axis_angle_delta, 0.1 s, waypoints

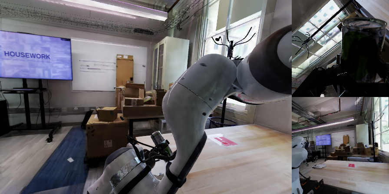R 532 274 182, 53 -84 3, 54 31 -78, 54. Camera 68 525 488, 94 -31 -15, -31 -95 4

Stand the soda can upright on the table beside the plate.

position: -3.4 -1.1 0.9; rotation: -0.45 0.88 -0.18 29.2; gripper: 1.5
